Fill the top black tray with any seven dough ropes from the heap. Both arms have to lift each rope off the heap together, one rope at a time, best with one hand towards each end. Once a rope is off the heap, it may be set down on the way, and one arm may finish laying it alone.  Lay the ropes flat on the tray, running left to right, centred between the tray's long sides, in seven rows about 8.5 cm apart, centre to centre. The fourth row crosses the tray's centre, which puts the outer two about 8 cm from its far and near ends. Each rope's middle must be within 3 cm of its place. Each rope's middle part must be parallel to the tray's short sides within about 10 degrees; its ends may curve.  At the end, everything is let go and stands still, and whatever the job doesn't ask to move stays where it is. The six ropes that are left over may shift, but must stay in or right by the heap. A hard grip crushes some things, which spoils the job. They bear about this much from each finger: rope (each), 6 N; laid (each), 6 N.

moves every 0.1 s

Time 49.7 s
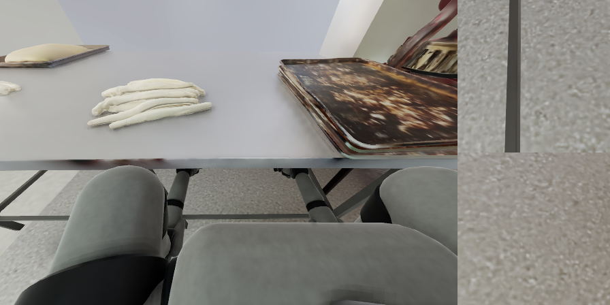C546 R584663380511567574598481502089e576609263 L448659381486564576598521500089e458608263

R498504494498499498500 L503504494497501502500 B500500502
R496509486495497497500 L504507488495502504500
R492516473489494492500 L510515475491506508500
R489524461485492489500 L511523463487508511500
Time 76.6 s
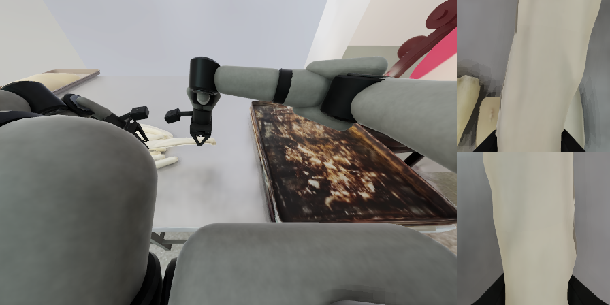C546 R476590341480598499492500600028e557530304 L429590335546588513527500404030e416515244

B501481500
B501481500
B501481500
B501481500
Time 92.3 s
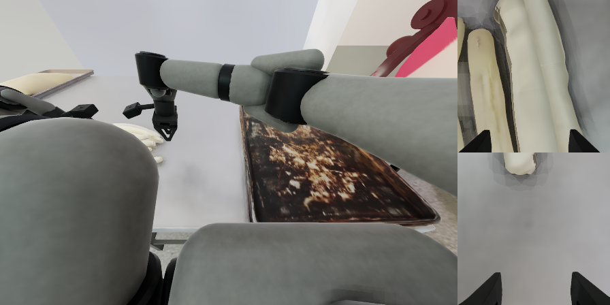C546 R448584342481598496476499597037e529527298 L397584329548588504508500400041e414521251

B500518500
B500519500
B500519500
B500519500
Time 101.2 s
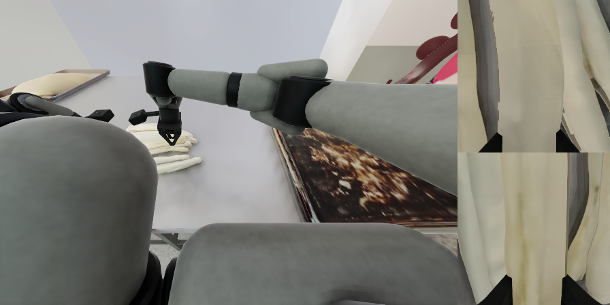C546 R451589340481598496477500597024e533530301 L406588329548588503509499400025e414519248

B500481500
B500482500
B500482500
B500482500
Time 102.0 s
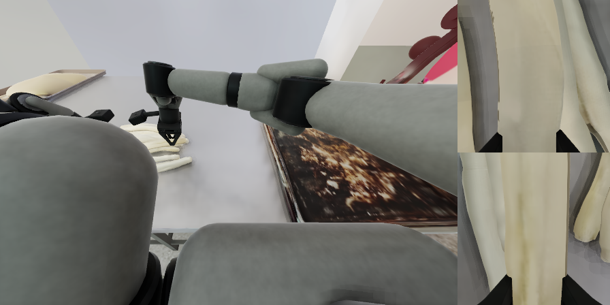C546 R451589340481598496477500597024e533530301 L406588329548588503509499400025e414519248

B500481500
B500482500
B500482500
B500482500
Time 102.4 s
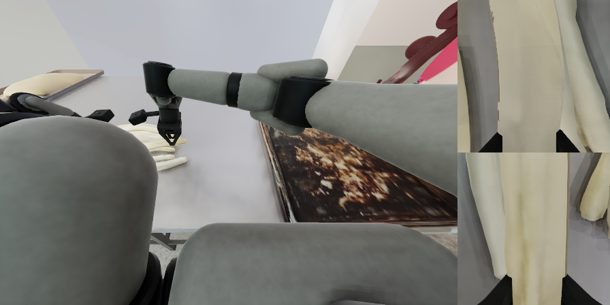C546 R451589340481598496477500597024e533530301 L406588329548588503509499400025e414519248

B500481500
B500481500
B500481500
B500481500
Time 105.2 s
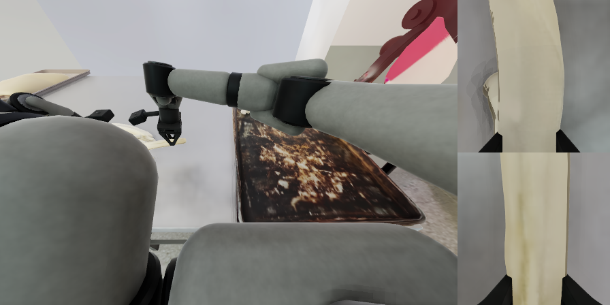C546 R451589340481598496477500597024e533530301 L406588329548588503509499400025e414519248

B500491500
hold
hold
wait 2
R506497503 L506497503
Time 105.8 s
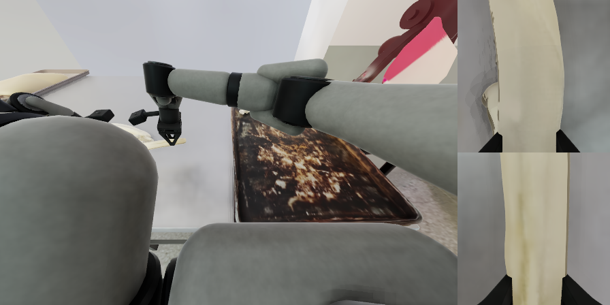C546 R451589340481598496477500597024e533530301 L406588329548588503509499400025e414519248

R512494505 L511495506
R525491510501501499500 L525491512502501500500
R534488515502502499500 L533490516503502500500
R548487521503502500500 L547488523504503500500
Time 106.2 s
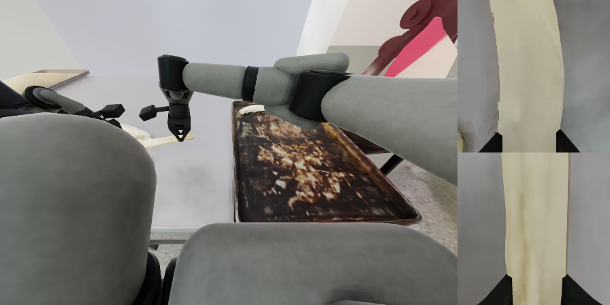C546 R461586343481598498478498597024e543528302 L416585334547588504509499400025e415518248

R557487524504503500500 L555489528504503500500
R565489529504505500500 L564490532505504500500
R566491530505504500500 L565493532506505500500
R567493530506504500500 L566495533506505500500
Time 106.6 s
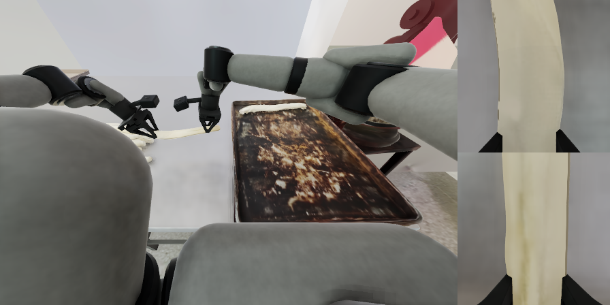C546 R482583351481598502481494598024e561526303 L437583343548588506505504400025e415519252

R568494530506505499500 L566495534506504500500
R568495529505505500500 L567496534506504500500
R568496529505505500500 L567496534506505500500
R569496529505505500500 L568496534506505499500
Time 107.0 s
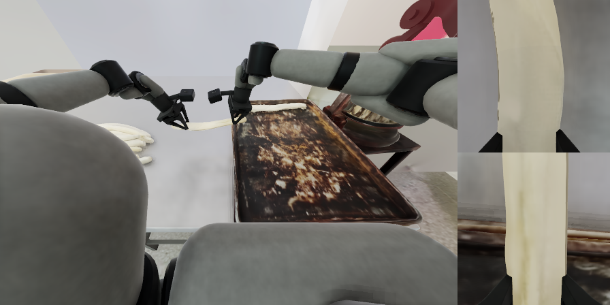C546 R511580363481598511487487598024e581523297 L466583358548587509499511401025e418528266

R569498528505504500500 L568496533506505499500
R568498528505504499500 L569495533506504499500e522528544
R568498528505504499500 L568495534506503499500e529527544
R569499528505504500500 L569498532505504499500
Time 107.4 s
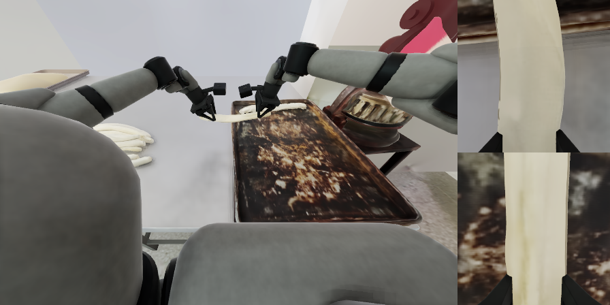C546 R533579372482597517490481598024e593523291 L488581370548587513496518402025e426537281

R569500527504504500500 L571499530504505499500
R570501528504505499500 L572497530505505499500
R569500528504505499500 L571496530505504499500
R566503525504504499500e512513496 L568499529504503499500
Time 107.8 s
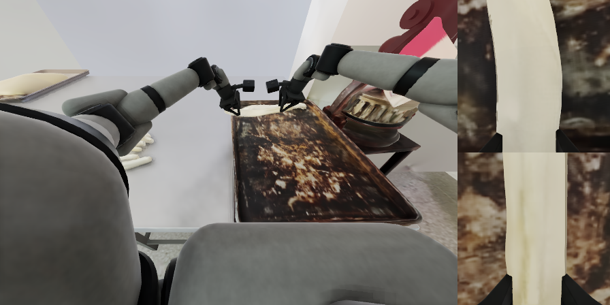C546 R562578385483595525496474596024e600525287 L517582384549586516490523403025e446543298

R565508523503503499500e510515499 L567502527504503499500
R557516519501503499500 L559508523503503499500
R551521517500503499500 L552511520503503499500
R536522513 L537514516
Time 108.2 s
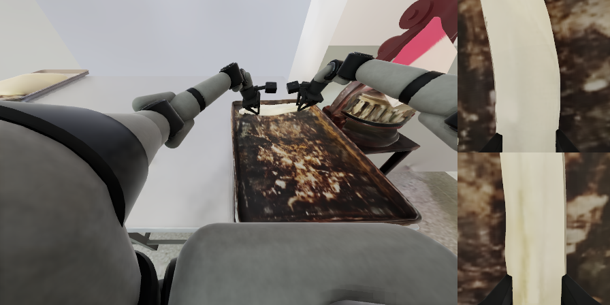C546 R584583393484595529499471596024e601531288 L539587392550585516486526404025e467545305

R524524509 L526517512
R513521505 L514516508
R506517503 L508514504
R502510502 L503510502
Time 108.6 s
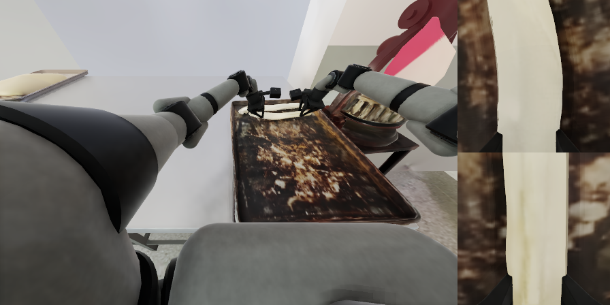C546 R589591395484595527499472596024e600535290 L543592395550585516486527405025e475546307

R502506502 L501506502
R502502502501500500522 L501502502501500500525
R502501501501500499522 L501500502501500500525
R502501500501500499513 L500500502501500500515
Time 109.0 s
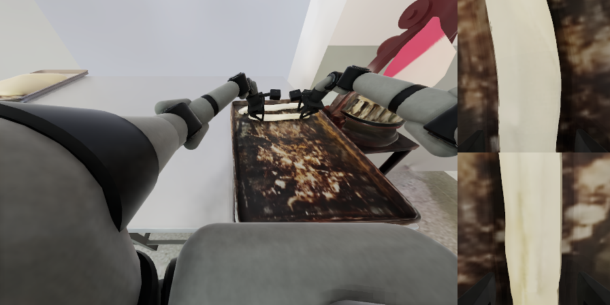C546 R589591395484595528499471596043e600535290 L544594395551585516486527405047e475547307

R503502500 L499501502
R501502500 L499501502
R503503499
R502502499
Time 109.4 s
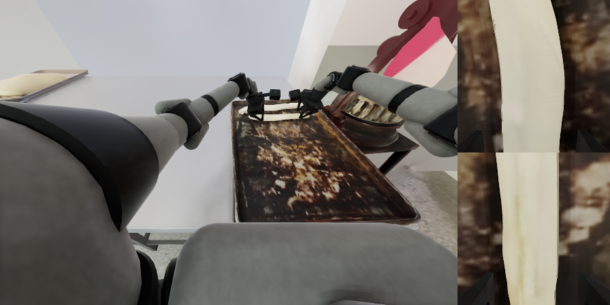C546 R588591396484594529499471596045e600535290 L544594395550585517486527405049e475547307

R502502499
R502501500
hold
hold
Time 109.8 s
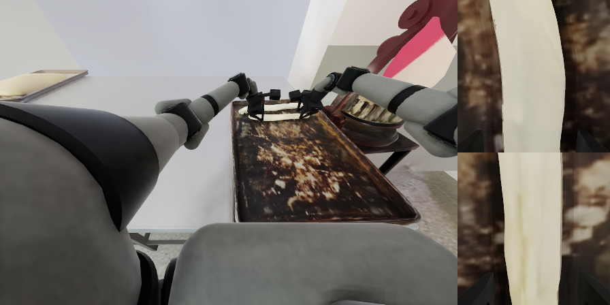C546 R589592395484595529498471596045e601535290 L544594395550585517486527405049e475547307

hold
R500492499 L500493499
R500486497 L500486497
R496476493 L494476493
R489465492499500502500 L488467491500499501500
R476462489 L469469488498499502500
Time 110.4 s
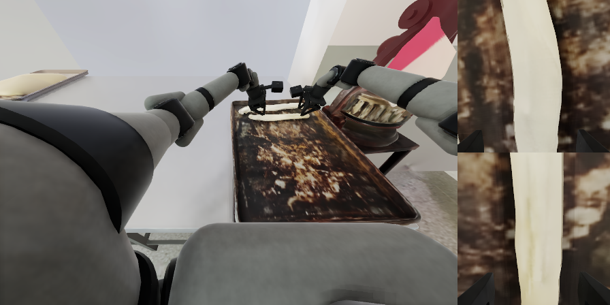C546 R587587393484595527498472596045e602532288 L543586393551584518487529405049e471545306

R466466485499500503500 L456473484498499503500
R451479480497499504500 L438484481497497503500
R445487478496500504500 L429493478496497503500
R440493475496499504500 L423500475496497504500
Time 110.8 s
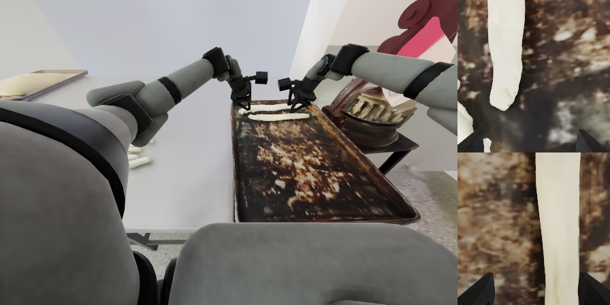C546 R567579384479595523500476597045e602527285 L521576385549586517487527404049e449540299

R440494475497499504500 L424504473496497504500
R440494474497499504500 L427505470495498503500
R438494473497499504500 L428505469495498502500
R436494473497498503500 L429503470496498502500
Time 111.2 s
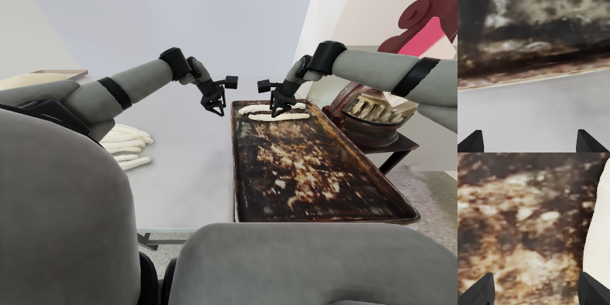C546 R545578374475595519501481598045e600525287 L493577374546588515489522403049e430536285

R436495473497498503500e485504514 L428502470496497502500
R436495475497498503500e480506518 L429502472496497501500e469489458
R434495478497498503500 L429502474496498501500e475490461
R433498481496499502500 L429505477495498500500
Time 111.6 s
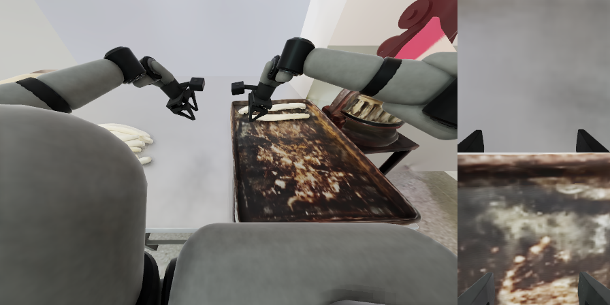C546 R521578365472595515501485599045e591527293 L466576364545588513490520402049e419531270

R431497483496498502500 L430506479495498500500
R430496486496498502500 L428504484495497500500
R433496488496499501500 L428501485495497499500
R432496487496498501500 L430501485495497498500
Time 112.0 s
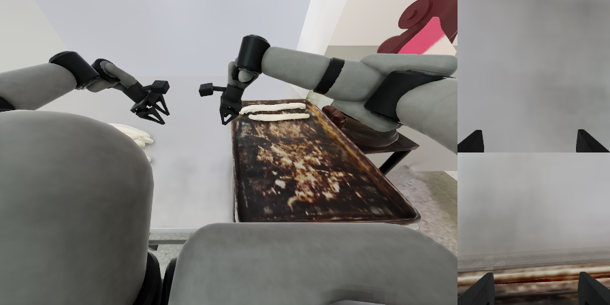C546 R495578360470595509501491600045e573529301 L439576359546588510493515401049e415529263

R431496487496497500500 L431503485495498499500
R439496488497498500500 L440503486496498499500
R446496488497499500500 L450502488497498498500
R461496491 L466502491497499498500
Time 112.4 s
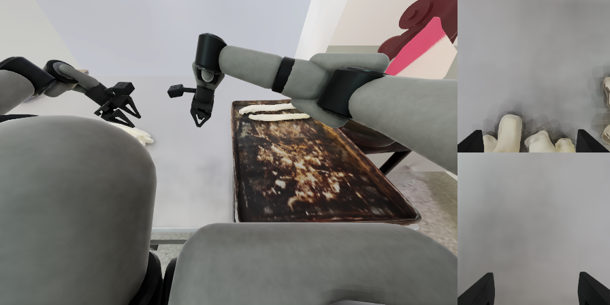C546 R472578356470595504499495600045e555529304 L414576354546588508496511401049e414530262

R473496494498499500500 L478502494
R486495496 L494503497
R495495499 L501502499
R499495500 L501500498
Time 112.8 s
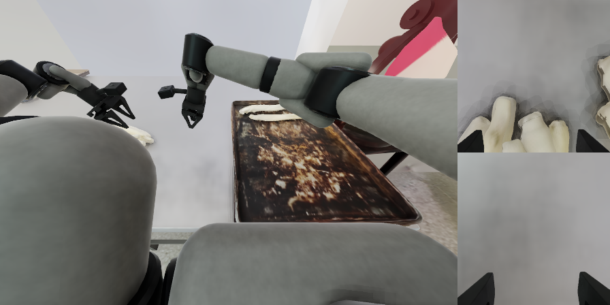C546 R468579355471596503499497600045e549529304 L411577354548587508496511401049e415532264

R499496500 L500500498
R499495500 L500500498
R499495500 L500500498
R499496500
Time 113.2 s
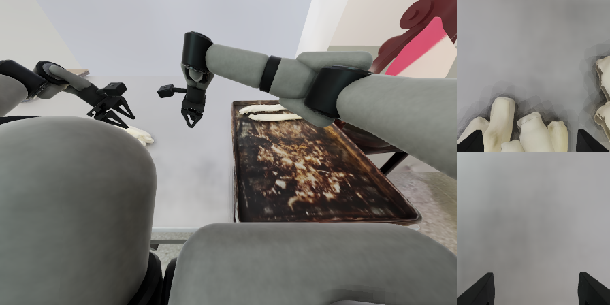C546 R467578355470595502498497600045e549528304 L411577353548588507496510401049e415532264

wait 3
B500505500
B500510500
B500515500
B500518500
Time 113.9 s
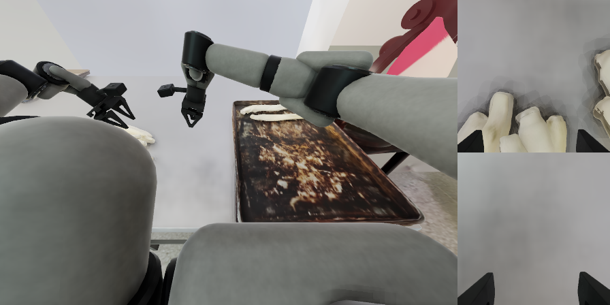C546 R468578355470595503499497600045e549528304 L411577353548588507496510401049e415532264

B500519500
B500519500
B500518500
B500518500
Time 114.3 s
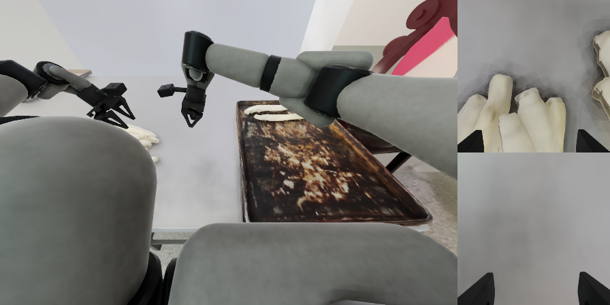C546 R468578355470595503499497600045e549528304 L411577353548588507496510401049e415532264

B500518500
B499519500
B499519500
B499519500
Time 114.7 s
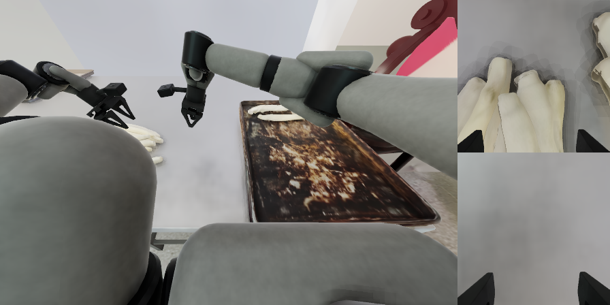C546 R468578355470595503499497600045e549528304 L411577353548588507496510401049e415532264

B500519500
B500519500
B500519500
B500519500
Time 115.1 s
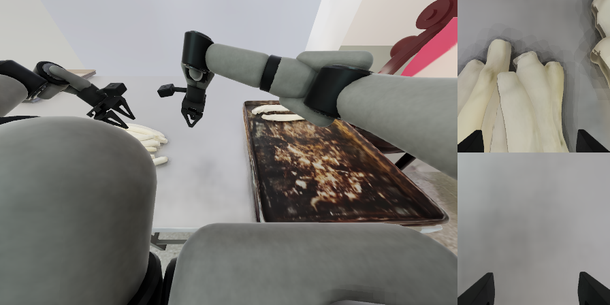C546 R468578355470595503499497600045e549528304 L411577353548588507496510401049e415532264

B500518500
B500518500
B500518500
B500519500
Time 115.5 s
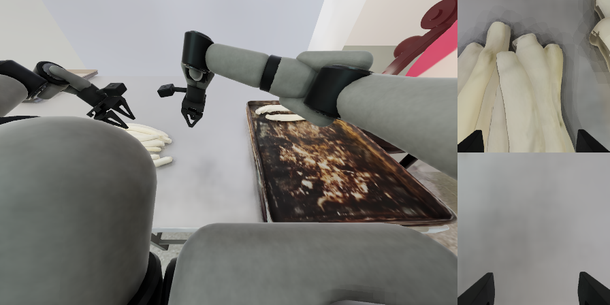C546 R468578355470595503499497600045e549528304 L411577353548588507496510401049e415532264

B500519500
B500519500
B499519500
B499519500
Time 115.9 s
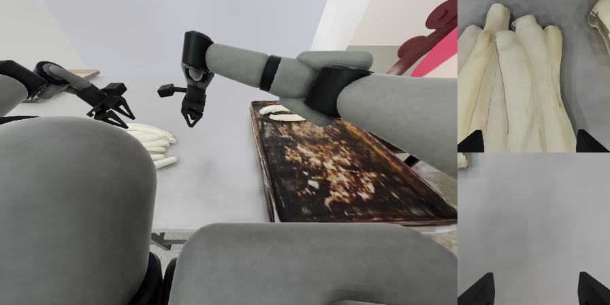C546 R468578355470595503499497600045e549528304 L411577353548588507496510401049e415532264

B499519500
B500519500
B500518500
B500518500
